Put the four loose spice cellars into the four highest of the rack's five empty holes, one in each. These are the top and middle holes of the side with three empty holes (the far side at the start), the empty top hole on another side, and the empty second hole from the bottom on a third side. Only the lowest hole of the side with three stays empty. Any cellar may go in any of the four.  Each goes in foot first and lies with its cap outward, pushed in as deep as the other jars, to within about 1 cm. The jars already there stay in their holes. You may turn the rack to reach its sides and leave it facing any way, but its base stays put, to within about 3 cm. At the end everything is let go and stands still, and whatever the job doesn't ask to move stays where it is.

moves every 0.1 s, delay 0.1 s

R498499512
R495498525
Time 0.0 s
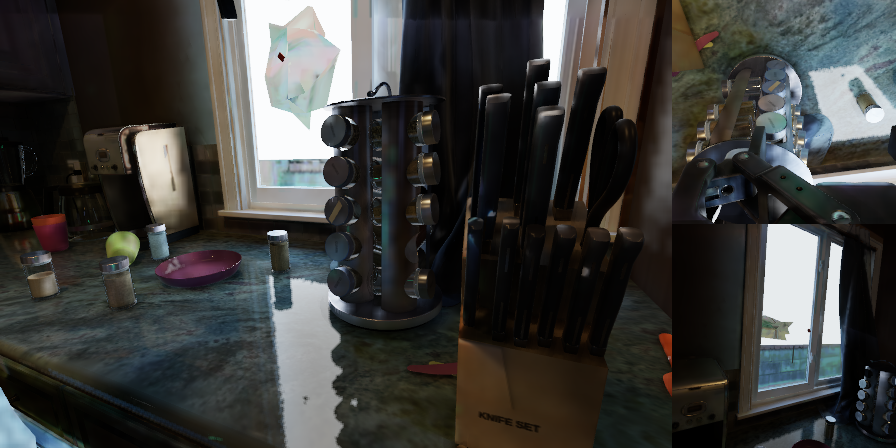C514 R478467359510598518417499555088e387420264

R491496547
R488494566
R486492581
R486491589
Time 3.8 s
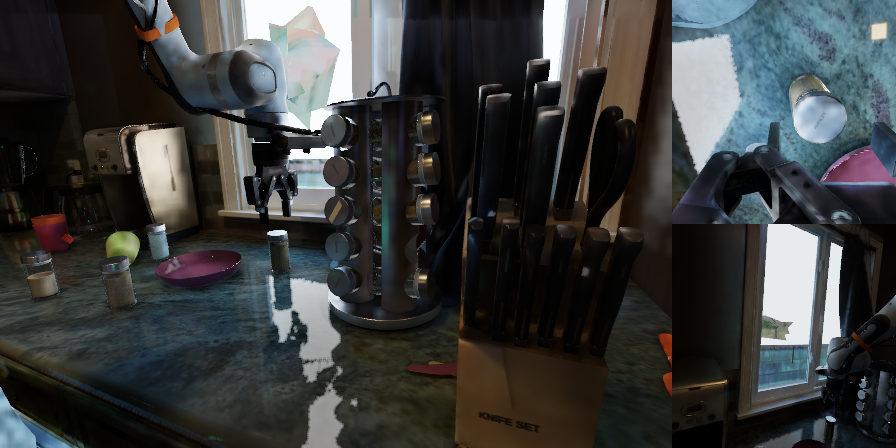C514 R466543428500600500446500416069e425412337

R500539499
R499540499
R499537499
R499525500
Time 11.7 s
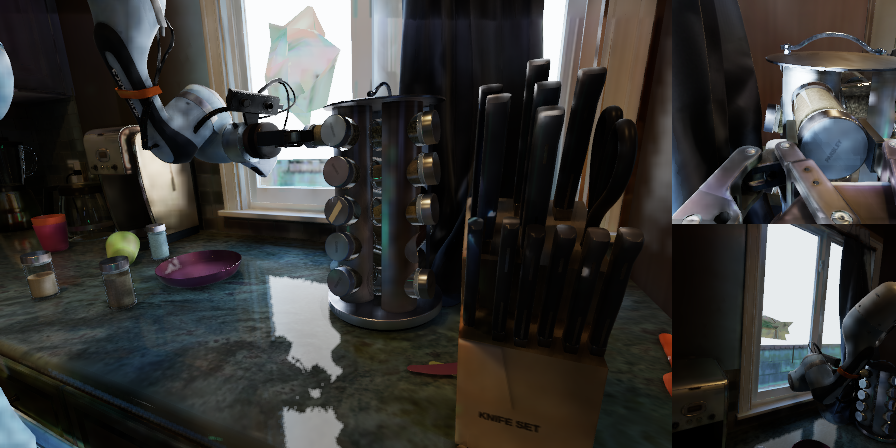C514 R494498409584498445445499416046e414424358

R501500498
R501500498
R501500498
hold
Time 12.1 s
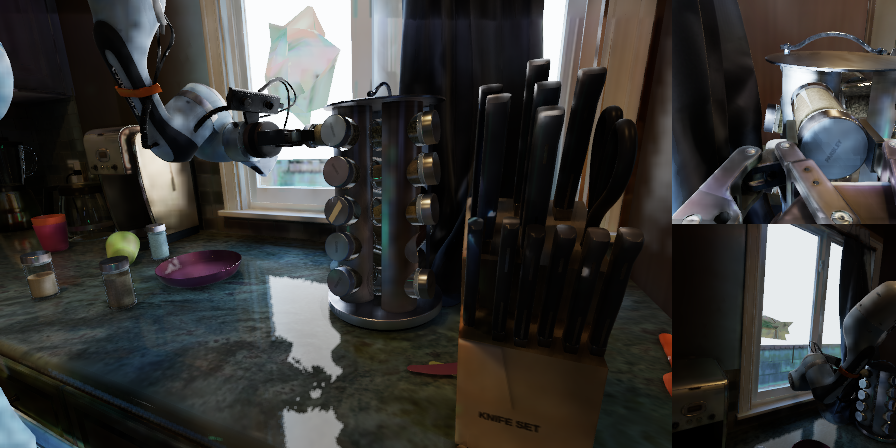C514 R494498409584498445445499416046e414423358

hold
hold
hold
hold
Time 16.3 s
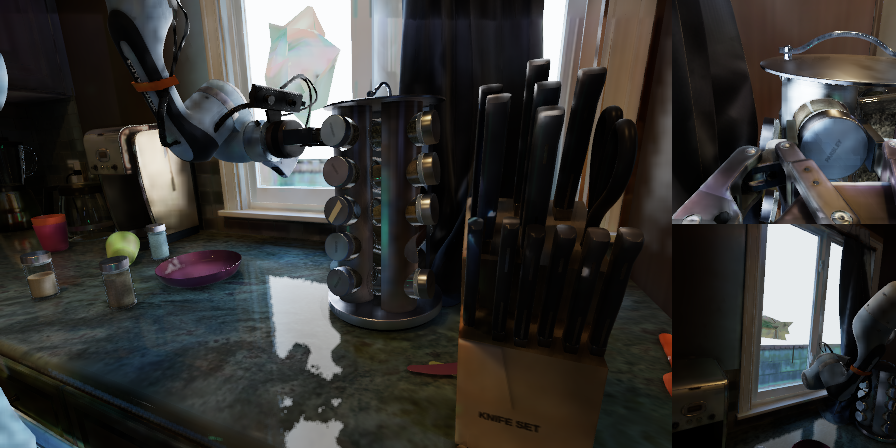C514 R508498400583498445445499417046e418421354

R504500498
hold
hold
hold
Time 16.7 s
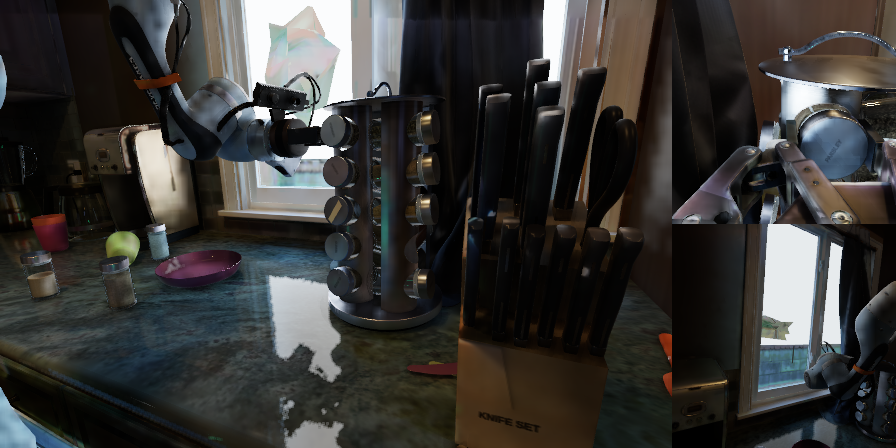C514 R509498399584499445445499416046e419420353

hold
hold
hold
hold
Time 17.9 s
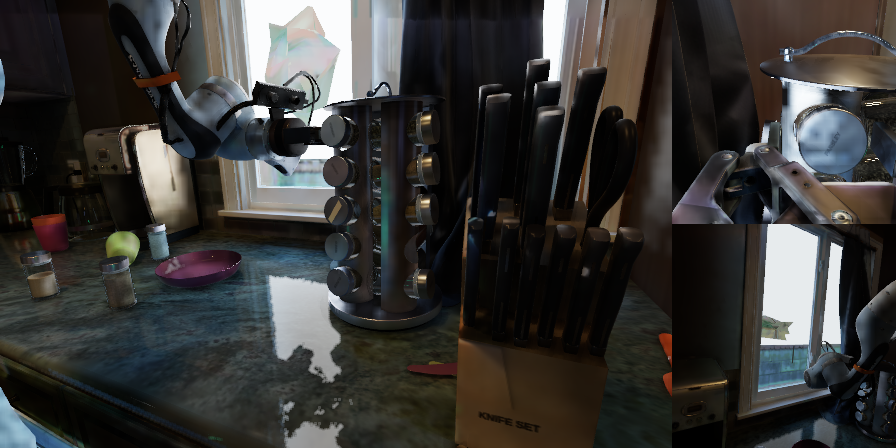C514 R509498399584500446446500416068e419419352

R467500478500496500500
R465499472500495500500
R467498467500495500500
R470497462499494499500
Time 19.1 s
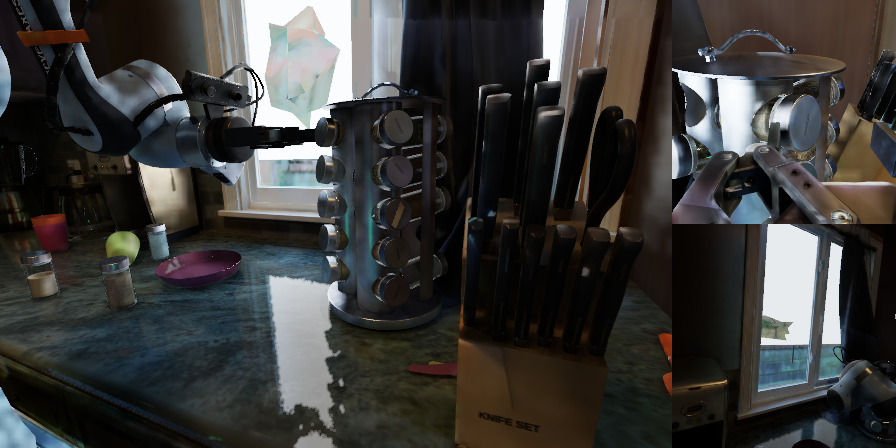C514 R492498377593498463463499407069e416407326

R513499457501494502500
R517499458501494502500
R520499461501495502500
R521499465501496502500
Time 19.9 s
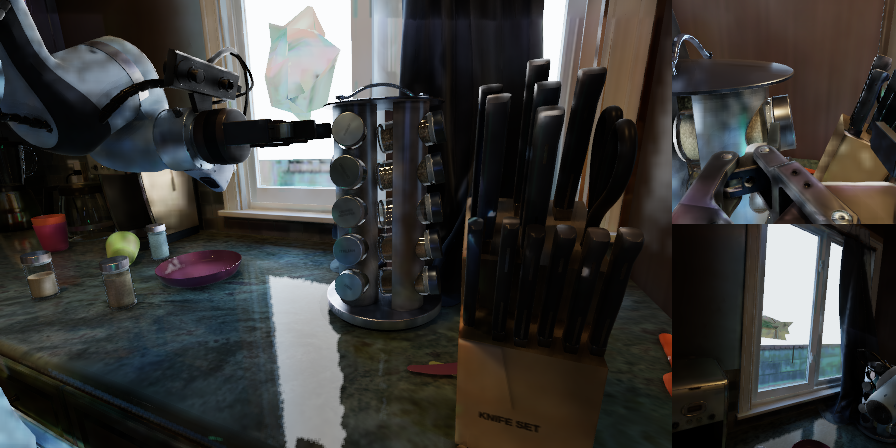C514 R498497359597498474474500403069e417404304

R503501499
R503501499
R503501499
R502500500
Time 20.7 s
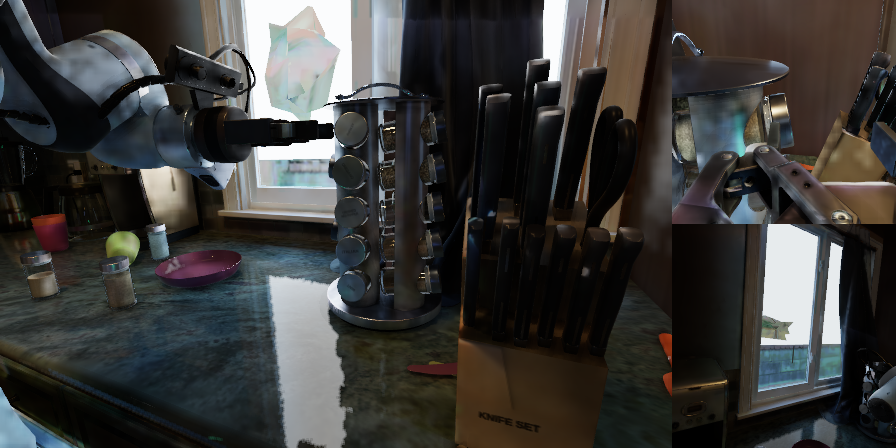C514 R499498358597500474474500403069e417404301

R500499502
R500499502
R500500502
hold
hold
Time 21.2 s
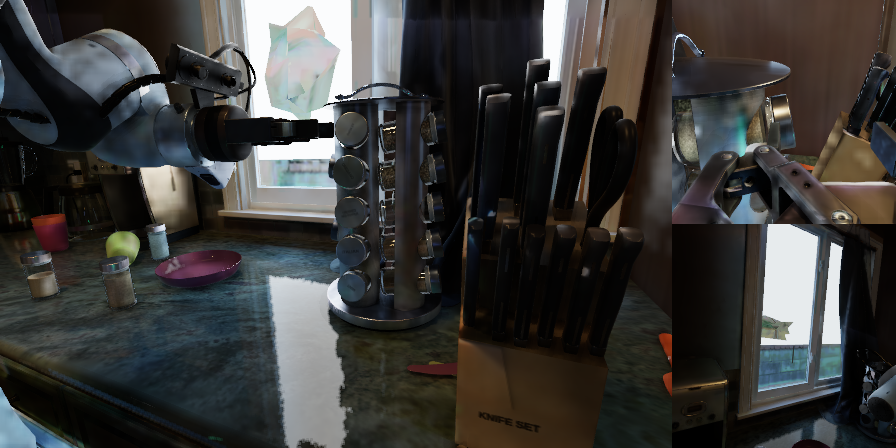C514 R499497358597501474474500403069e417404301

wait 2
R489501503
R478501505
R459504510500501503500
R443505513501502506500
R428512517504502517500
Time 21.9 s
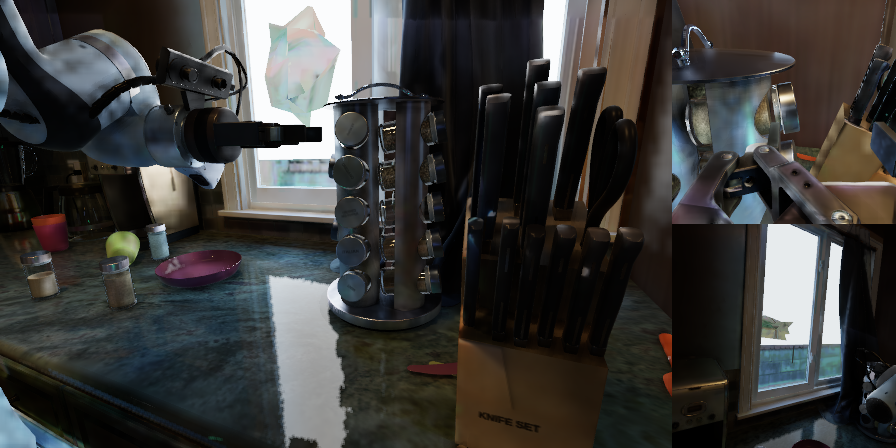C514 R492499361597504475475500403069e417404301

R420519520506502527500
R416526521508501535500
R415528522510501540500
R415529521511501542500
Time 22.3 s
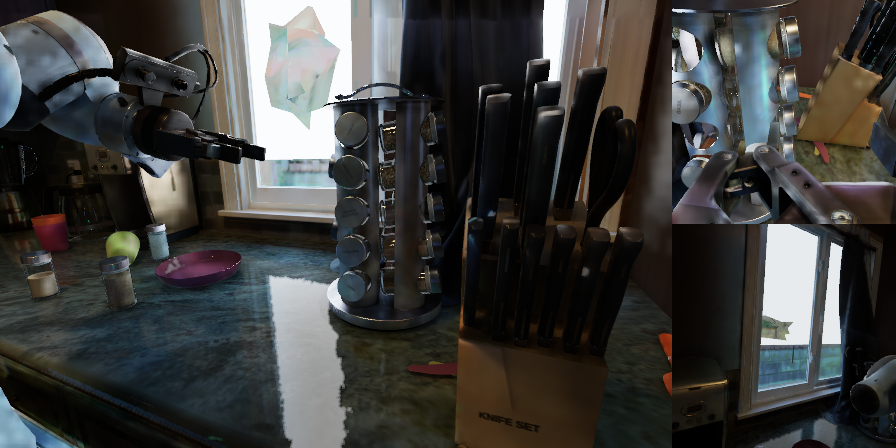C514 R469506369592530475475499403069e417405298

R415530521511501543500
R415531521511501543500
R415532521510501542500
R415533520510501542500
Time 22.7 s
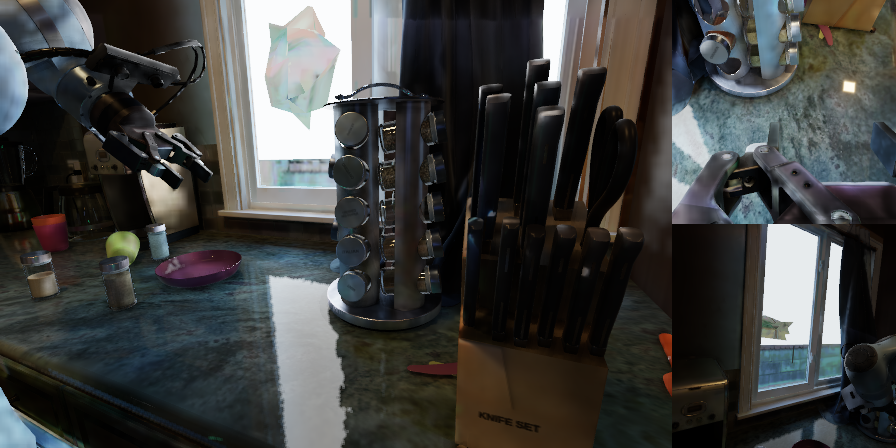C514 R444516377570569482476500403069e420406290

R414533520509502542500
R414533520509502542500
R414534519509502542500
R424540515508501537500
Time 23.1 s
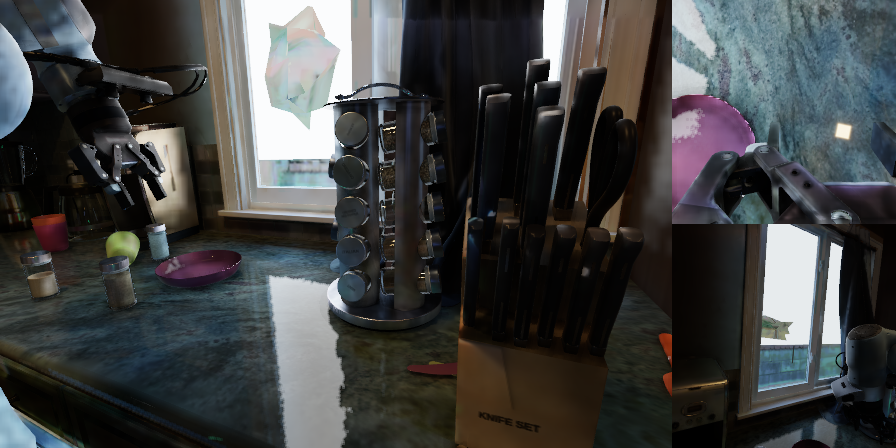C514 R418525387534594493477501403069e424407289

R435547510506501532500
R457548502502502521500
R476547497499502512500
R489535494498502505500
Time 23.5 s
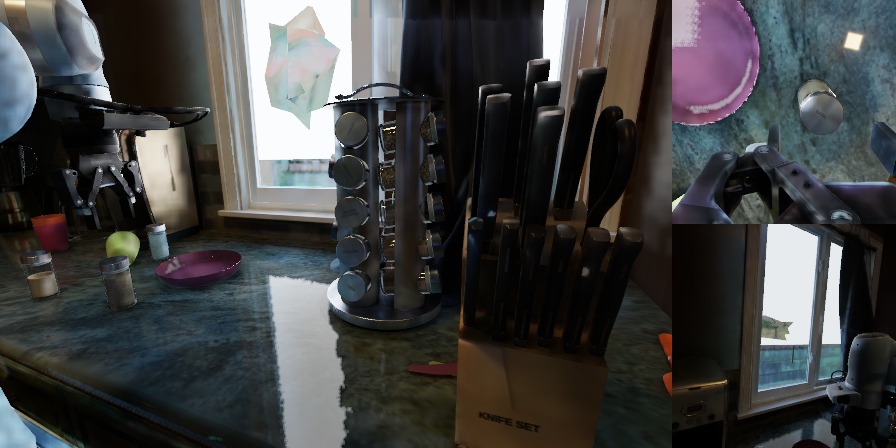C514 R400535392503600502477503403069e427406294

R495524494497502502500
R497515494497502501500
R497509494497502501500
R497507494498502501500
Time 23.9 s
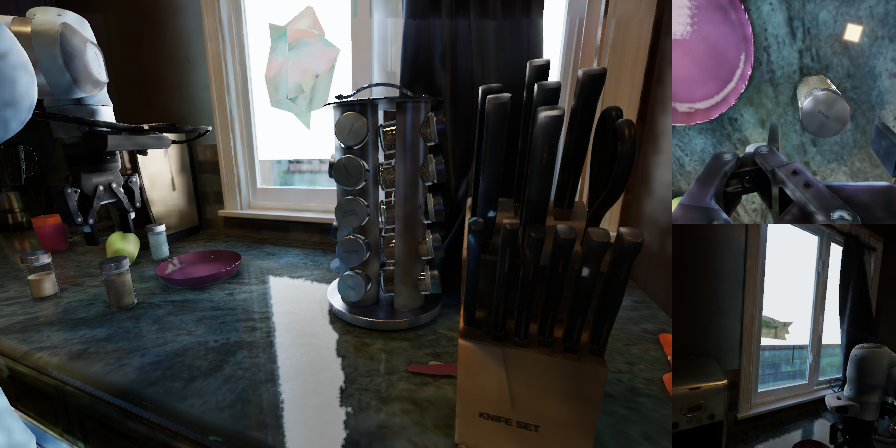C514 R398541392501600502477502403069e425405300

R497506494498502501500
R498506494
R499506495
R499504497
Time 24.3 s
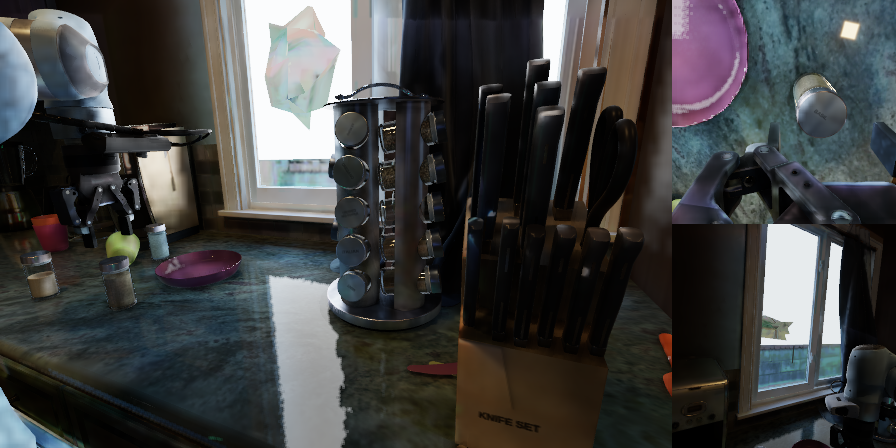C514 R398542391500600500476500403069e425405300

R499502498
hold
hold
hold
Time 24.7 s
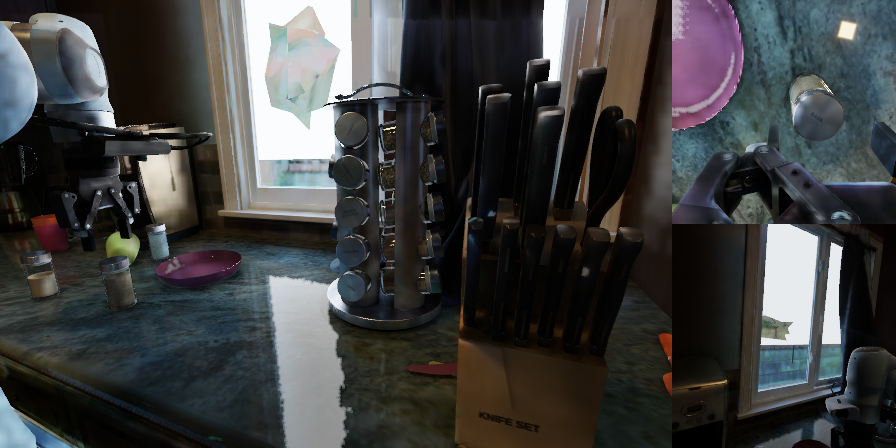C514 R398543391500600500476500403069e424405301

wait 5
R501508501
R501517501
R502528501
R503537501
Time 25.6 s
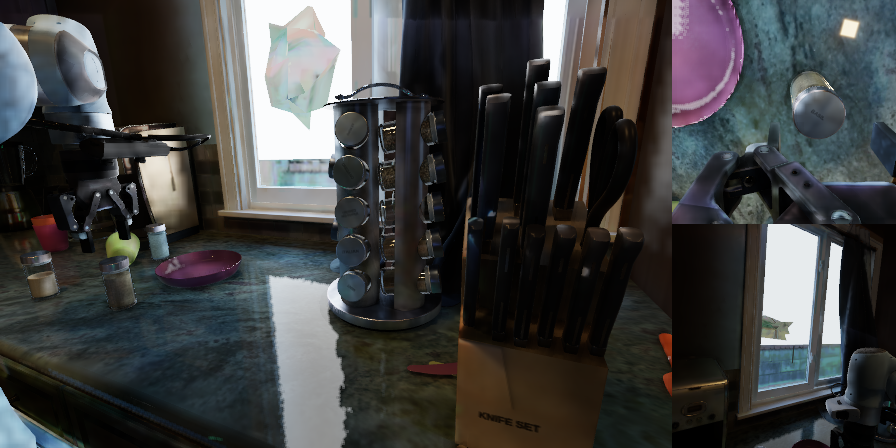C514 R397544391499600501476501403069e424405303

R504537501
R504535502
R504524503
R503515503
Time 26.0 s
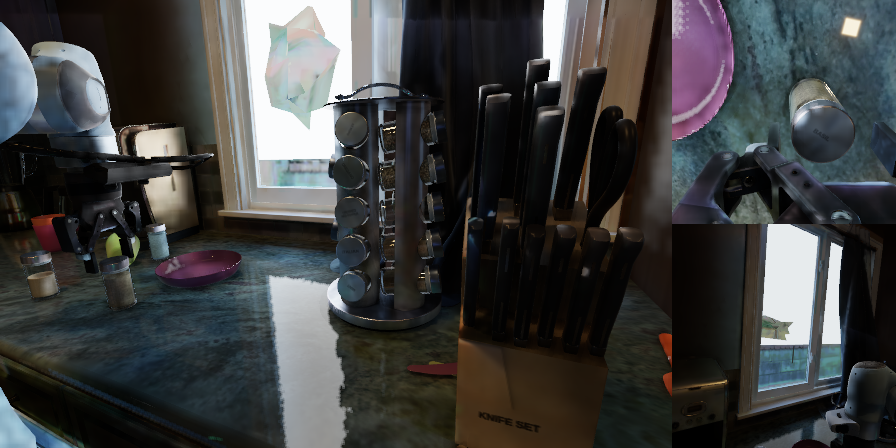C514 R397553390499600501475501403069e419405311

R502507503
R501503504
R501501504
R501501504
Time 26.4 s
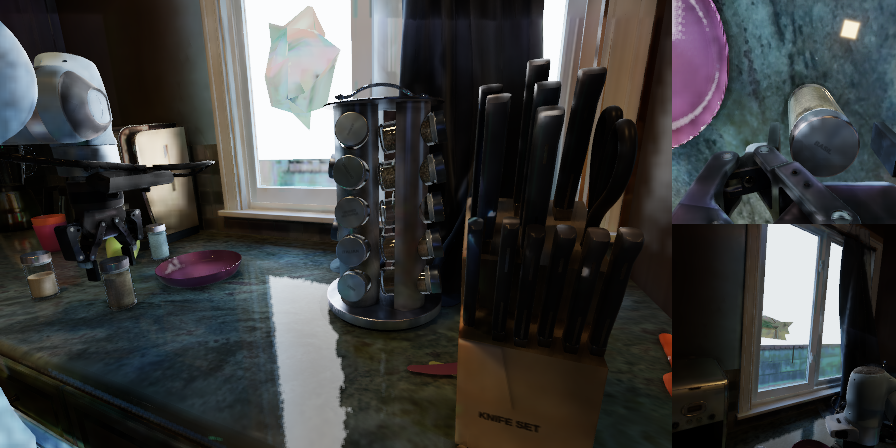C514 R397556390500600500475500403069e417405314

R501501504
R501501503
R501501502
hold
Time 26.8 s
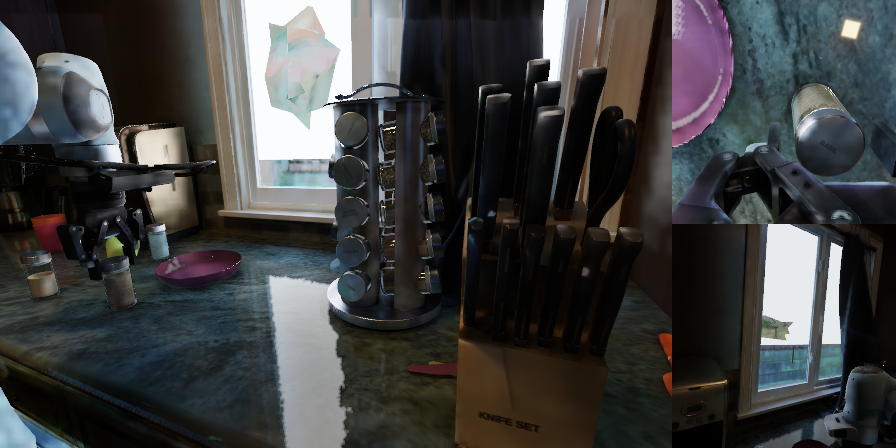C514 R398556391500600500476500403069e417405315

hold
hold
hold
hold
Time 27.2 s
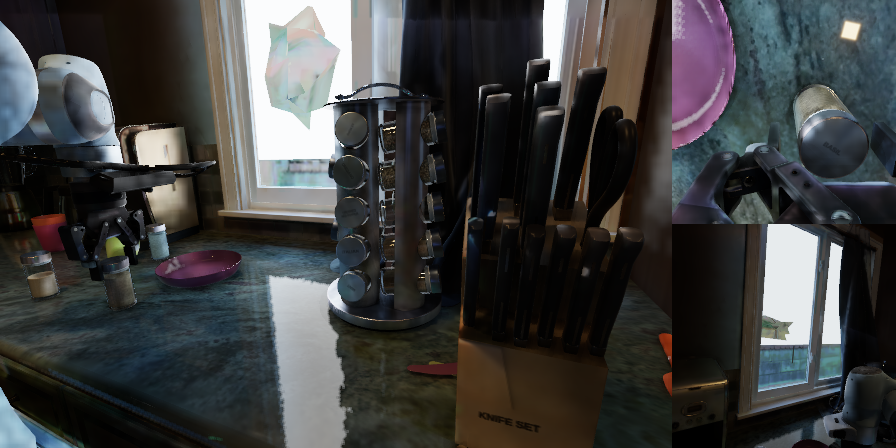C514 R398556391500600500476500403069e417405316

hold
R500500499500501500460
R500500499500501500460
R500500499500501500460
R500500499500500500460
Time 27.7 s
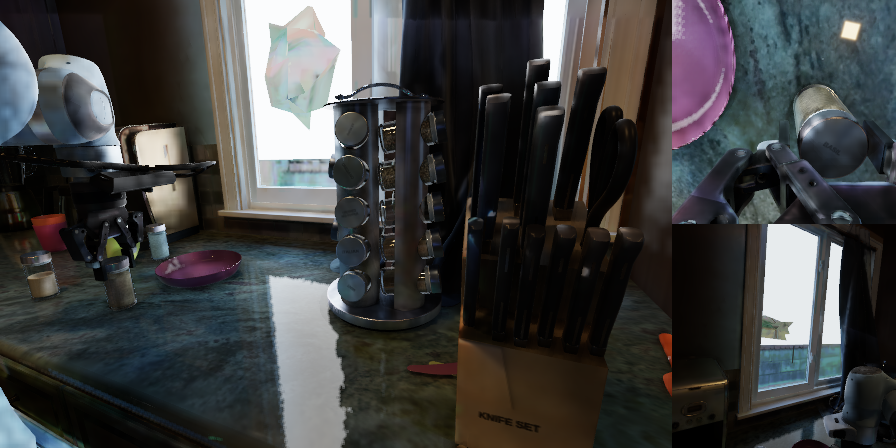C514 R398556391500600500476500403051e417405316

R500500499500500500460
R500500499500500500460
R500500499500500500460
hold
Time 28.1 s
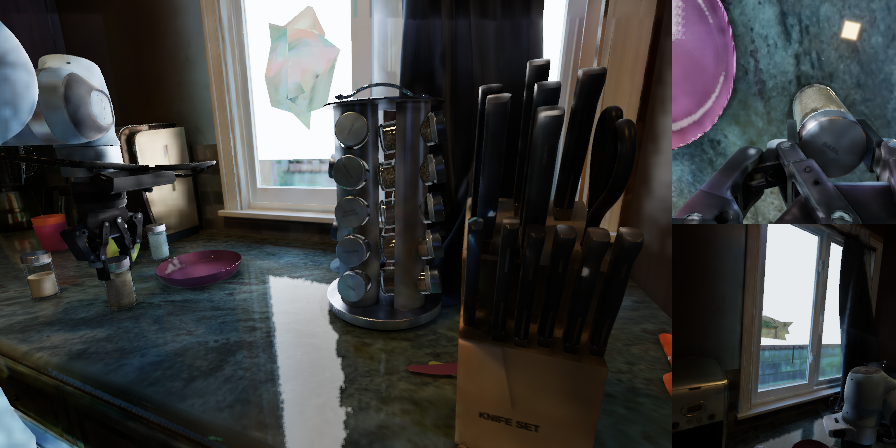C514 R398556391500600500476500403045e417405315

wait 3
R500488499
R500477499
R508456501499500495490
R516437504498500491490
R541437510496501477490
R563444514495501466490
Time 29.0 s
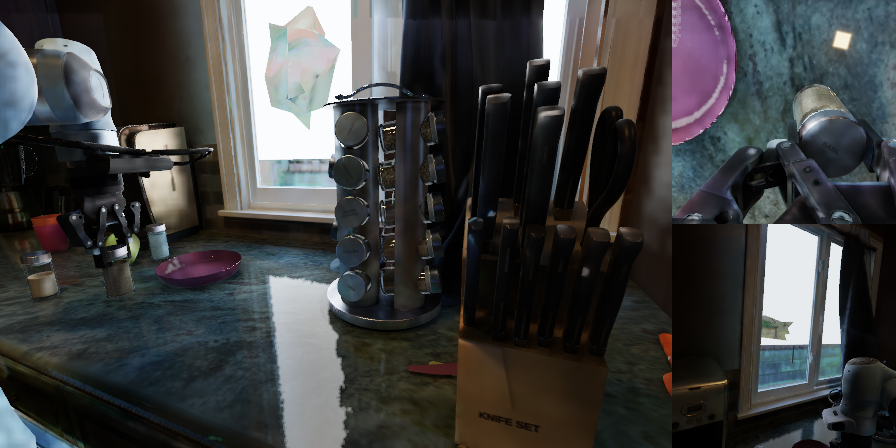C514 R400548391505600496477497403045e420405309

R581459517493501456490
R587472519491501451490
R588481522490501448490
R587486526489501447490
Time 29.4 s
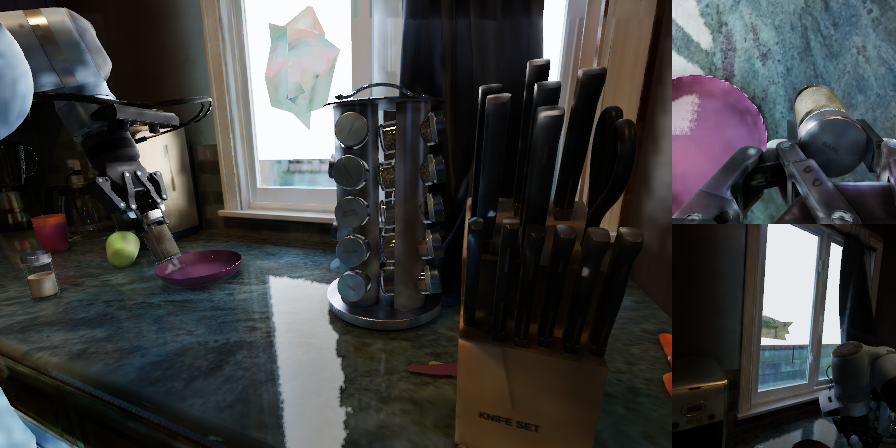C514 R422535392543589488476499403043e418405307

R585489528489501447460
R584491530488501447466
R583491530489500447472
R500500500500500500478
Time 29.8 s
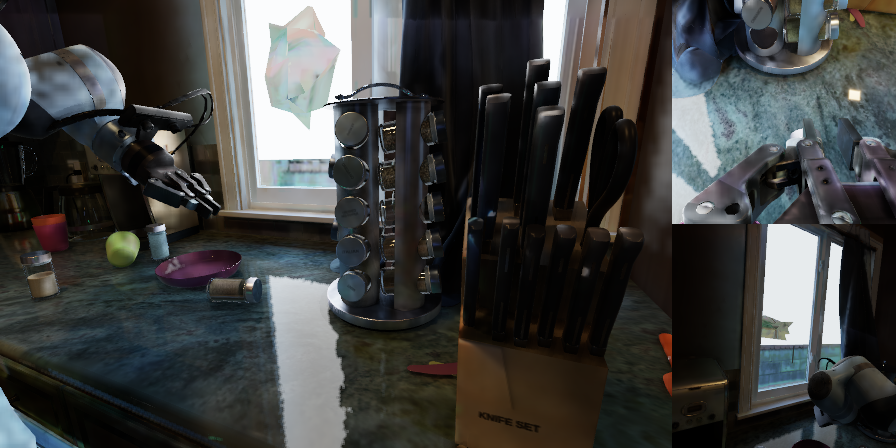C514 R448529395581554478475499403017e410407325

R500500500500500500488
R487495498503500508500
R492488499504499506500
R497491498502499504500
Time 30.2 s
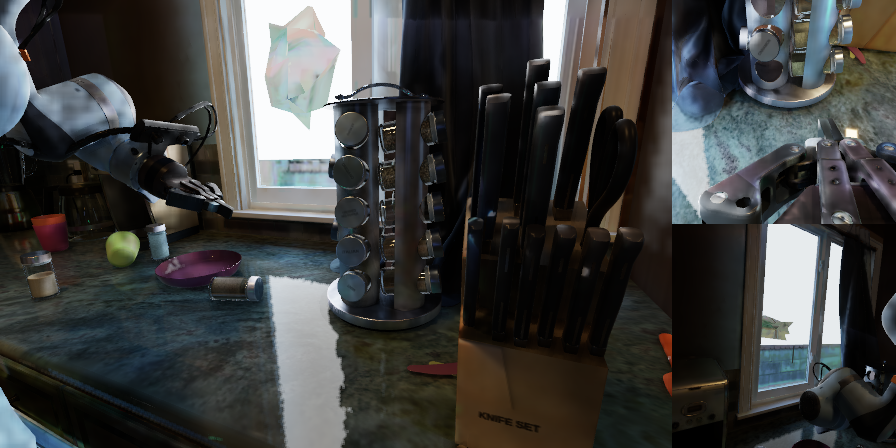C514 R451530396586545476474498404000e408410335

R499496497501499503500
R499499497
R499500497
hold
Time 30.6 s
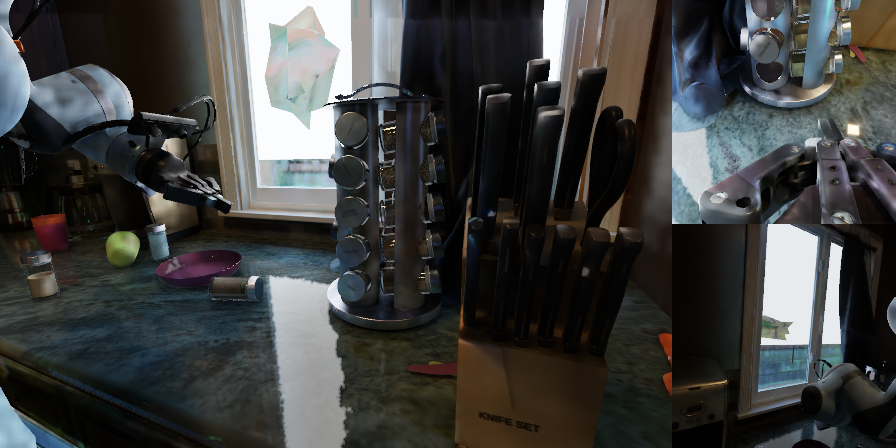C514 R451529396585546476474498403000e408409332

hold
hold
hold
hold
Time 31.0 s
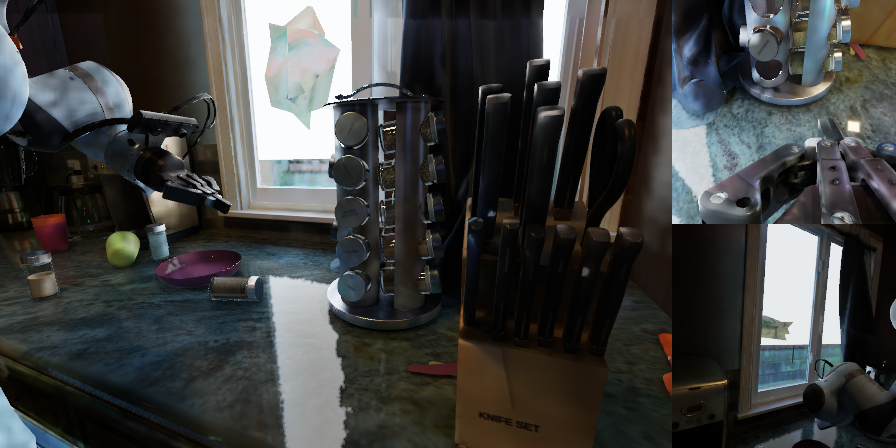C514 R451528396585548477475498403000e409408330

hold
hold
hold
R501504500502500508514
R501507499503499515509
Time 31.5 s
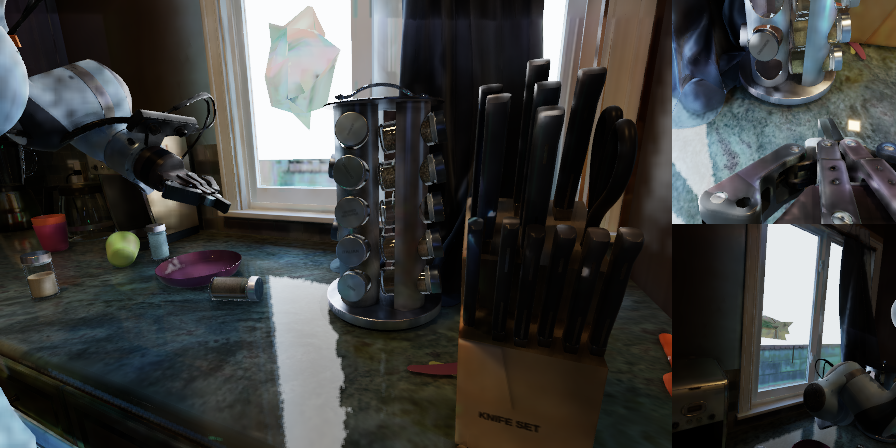C514 R451529396584549477475498403001e410408329

R502510497505499527522
R504510495507499535512
R505509493509499542529
R504509491511498546519
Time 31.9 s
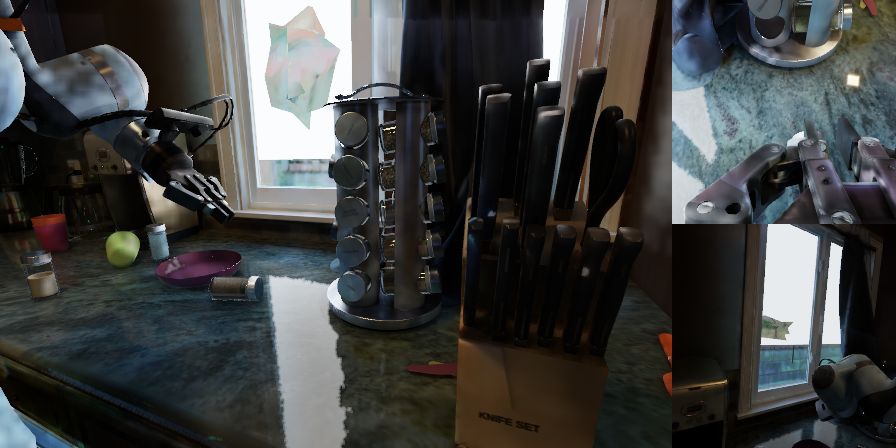C514 R450534396569570480476496403023e414406321

R502509490512498547533
R500511489512497547525
R498512490512497547532
R498514491512497547522
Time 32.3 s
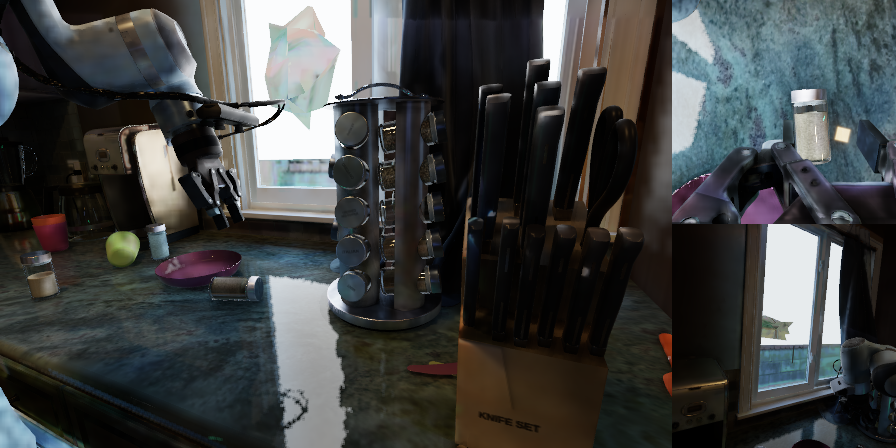C514 R452537395527596490479496402055e422405305

R498518493512497543527
R496522496511496540517
R495527499508496528515
R497530501505497518509
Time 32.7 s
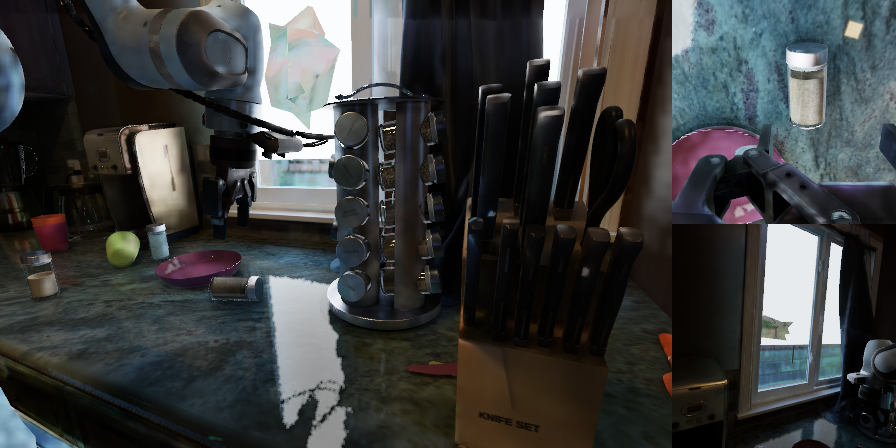C514 R451541392481598504481501402083e430406300

R501524504501498507500
R504518504
R507511504497498497500
R508505505498499497500
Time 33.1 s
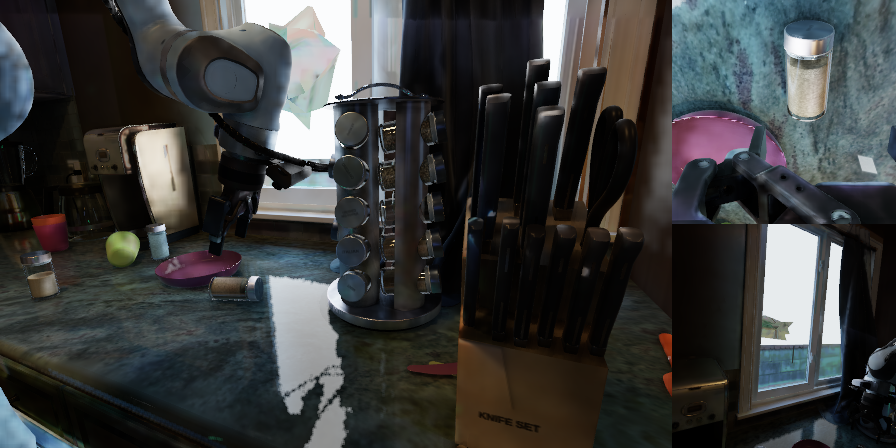C514 R449547391469595508482503402088e433407304

R509503505498499498500
R509502505
R507502503
R505502501
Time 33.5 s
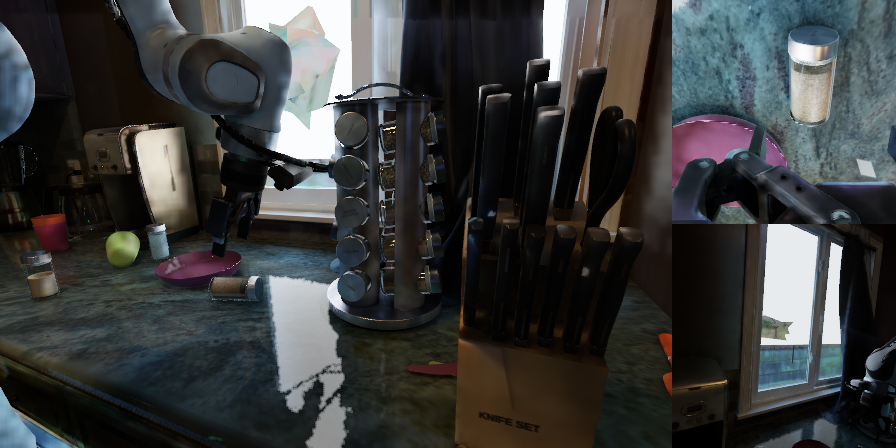C514 R450548392470595508483503402088e432407307

R501501500
hold
R498500498
R498499498
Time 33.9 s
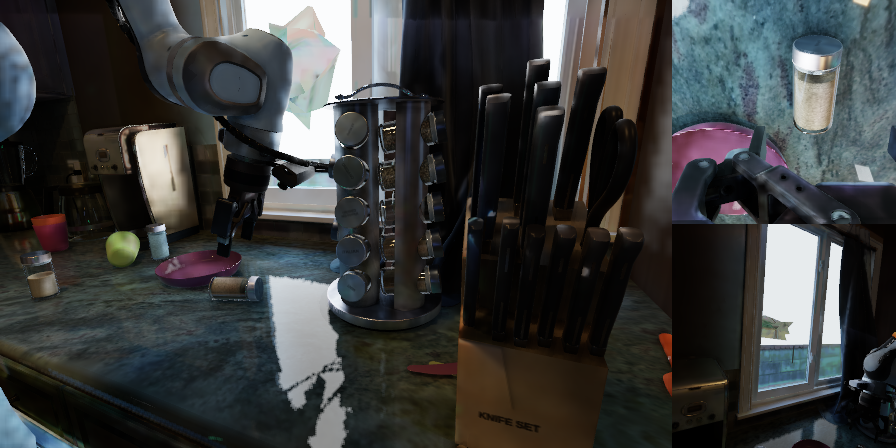C514 R452548393472596506483502401088e431406309

R498498498
R498498499
R499498500
R499498500
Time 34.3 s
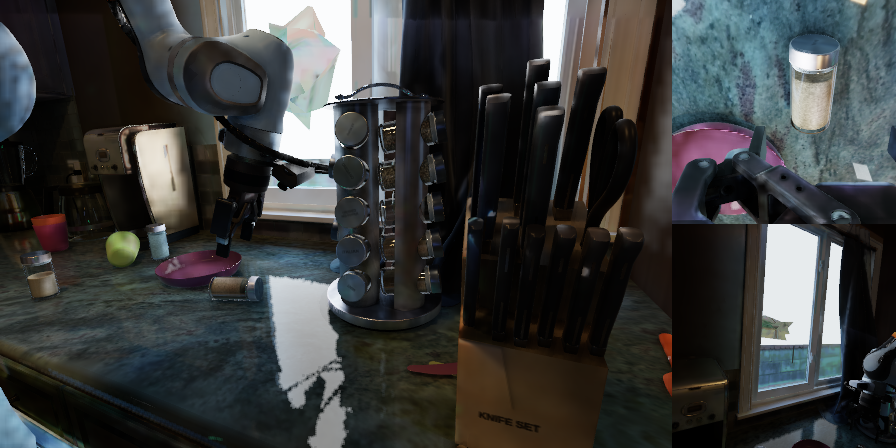C514 R451548392471596506484501401088e431406310

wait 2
R499509500
R499519500501499500500
R500531500
R503541499499498497500
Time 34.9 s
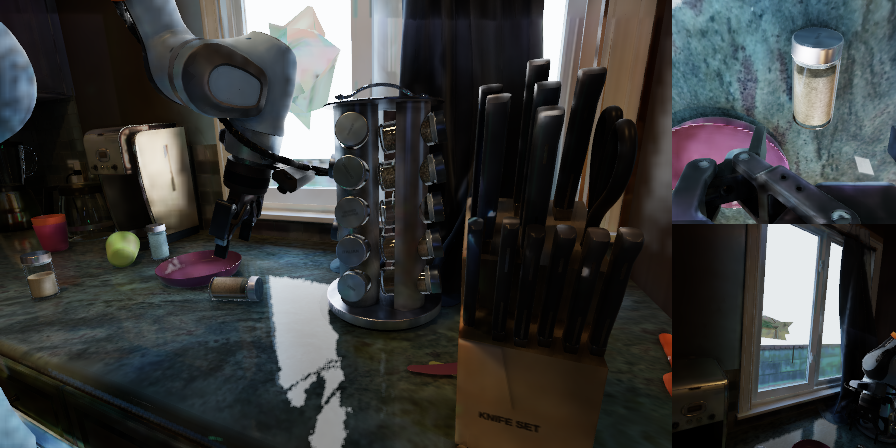C514 R450549393467594508483502401088e430407312

R508543498498498494500
R515542498496497491500
R517537497495497490500
R515533497495498492500
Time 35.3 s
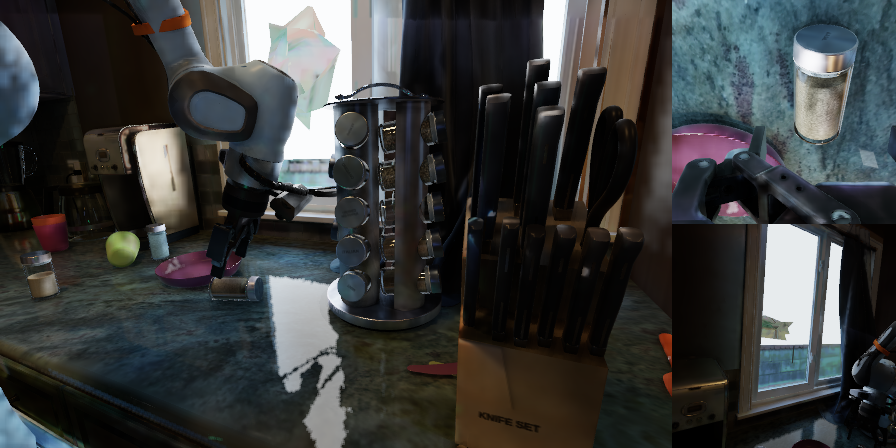C514 R448558393465593510484504401088e422408327

R512525496496498494500
R511517495496499496500
R510511495497500497500
R508507496
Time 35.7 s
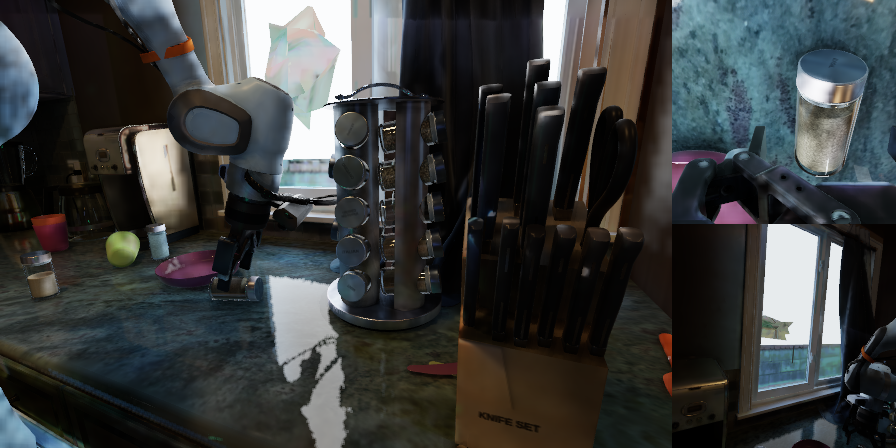C514 R449564394470595507486503401088e415411338

R506505496
R505505496
R504505496
R503504497
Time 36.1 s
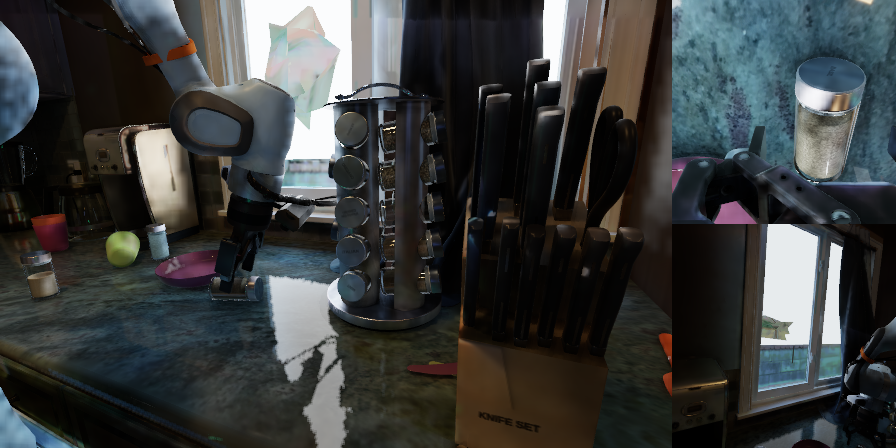C514 R450565393470595506485502401088e414411339

R502503499
R502502500
hold
hold
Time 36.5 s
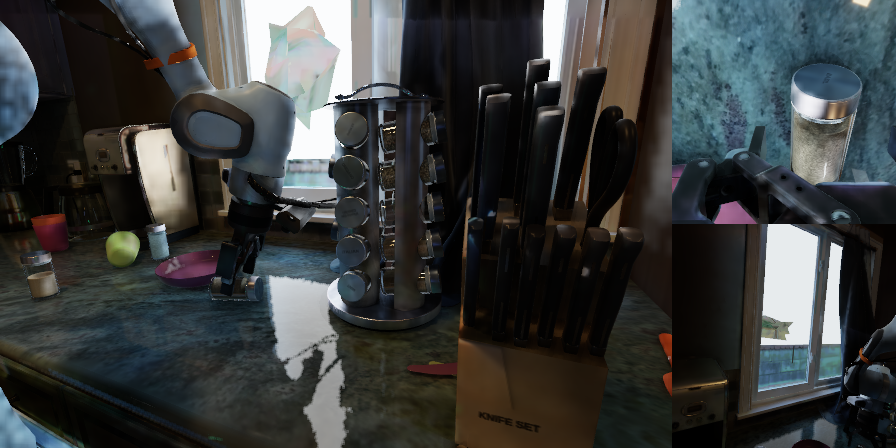C514 R451566392471595505485501401088e414412340

hold
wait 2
R501503501500499500500
R503507502499498500500
R503507502499498500460
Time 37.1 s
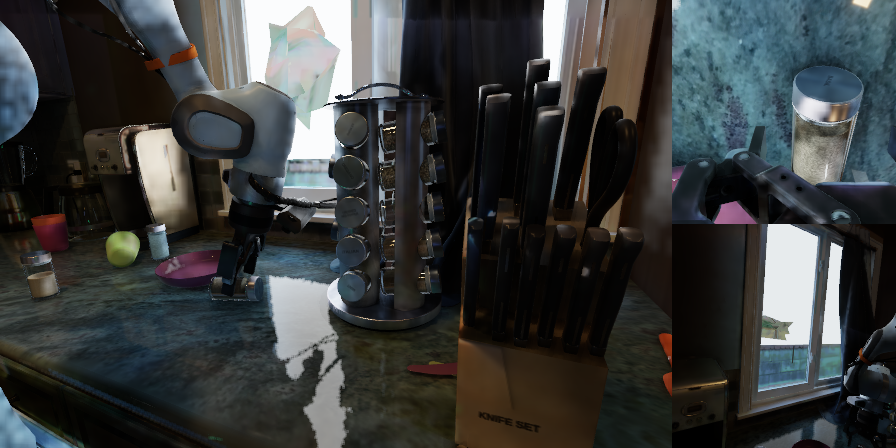C514 R451566393471596506486501401088e413412341

R503506501499498500460
R501504500499499500460
R499502500499499501460
R498501500499500501460
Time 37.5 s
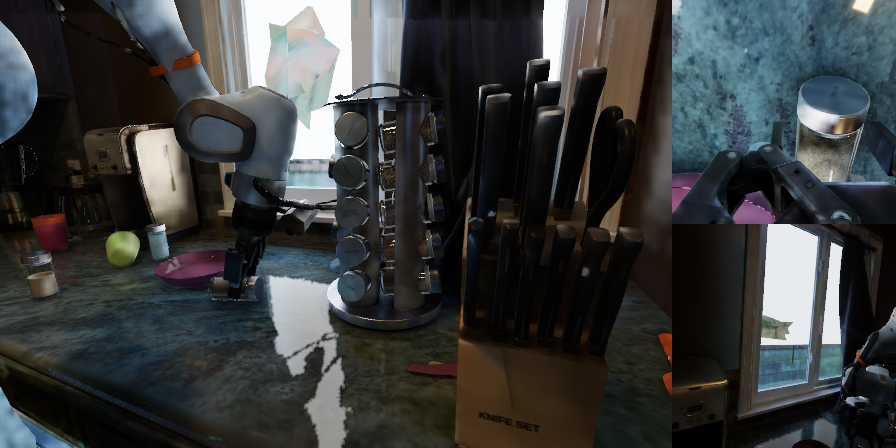C514 R453567393472596505487501401060e413414343

R498500500499500501460
R498500500499500501460
R498500499499500501460
R498500499499500501460
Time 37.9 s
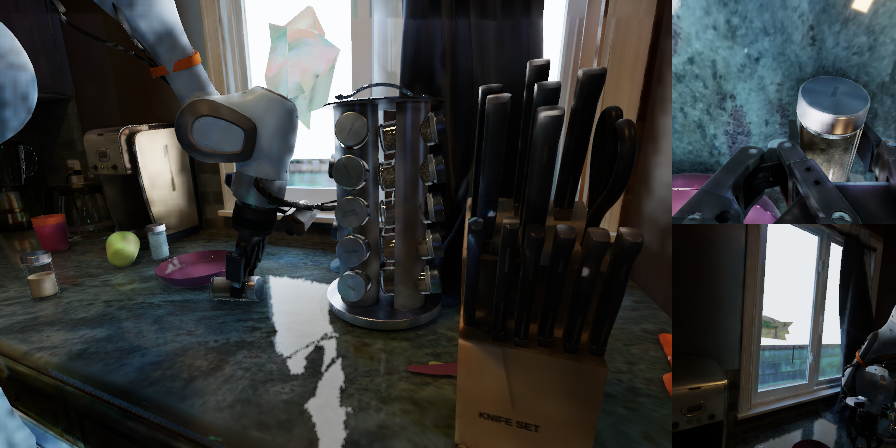C514 R452568393472596505487501401044e413414344

hold
hold
hold
hold
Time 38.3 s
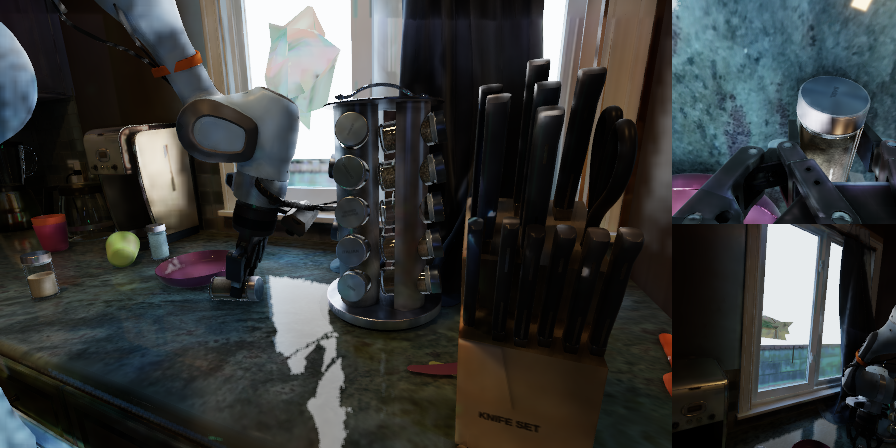C514 R452568393471596504487501401044e413414344

R498490499
R498480499
R499465500501500494490e537475433
R498452502503500488490e563471395
R495453505507499478490e564473386
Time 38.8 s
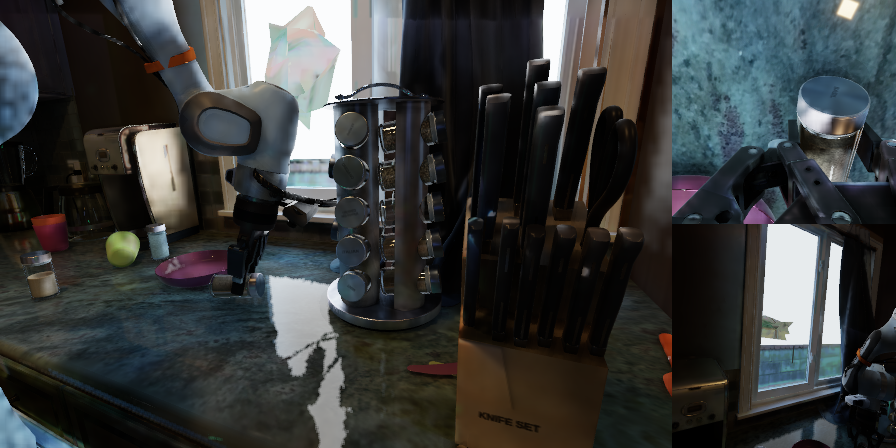C514 R454564392475597497490495401044e414412340

R489458507512498470490e551478392
R485466509514497464490e531485412
R485471511516495457490e512489434
R486474513516494452490e496492455
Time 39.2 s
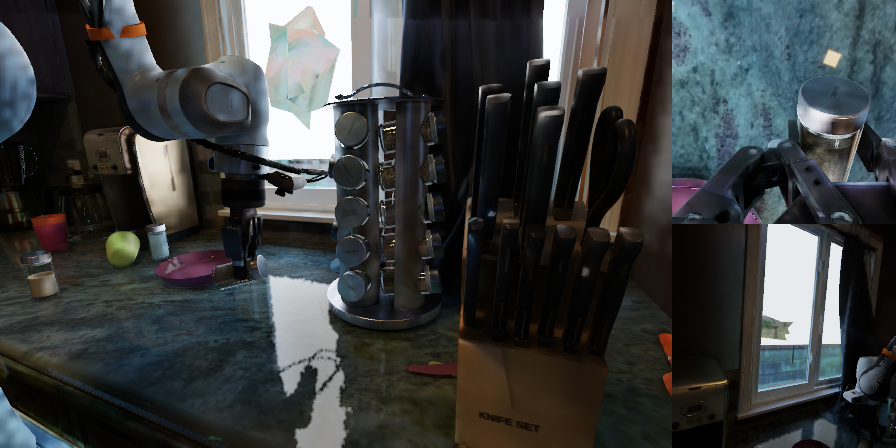C514 R457557390496600493492493401044e424407323

R487476513515493448490e485494472
R489478512514492444490e479496488
R490480511513491442490e474498503
R494479509511491440490e470500518
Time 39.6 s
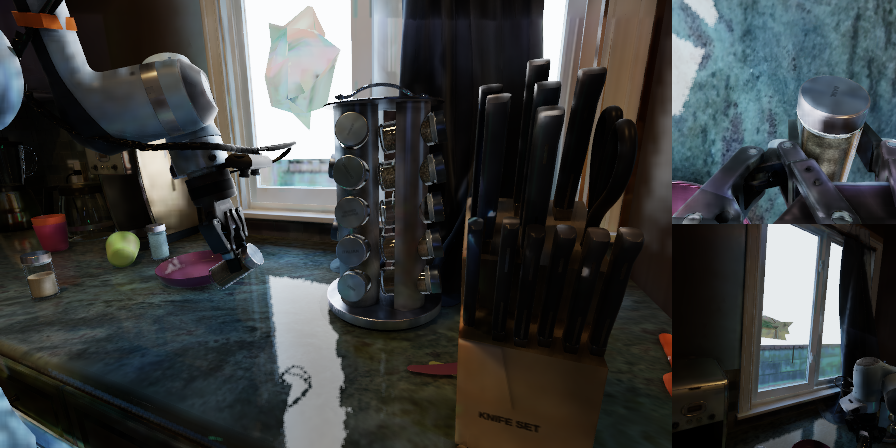C514 R455554390529595496496497400044e423406317

R498478511511491439490e466504534
R498480514510490440490e461511553
R495486515508491446490e457520571
R492504514504493456490
